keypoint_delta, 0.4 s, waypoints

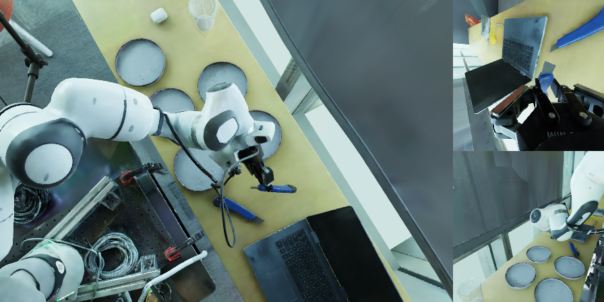R 119 1058 43, 39 60 -69, -44 79 43, 28. Camera 1185, 0 99 14, 100 0 0

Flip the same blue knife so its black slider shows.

R503504511489503500504457465
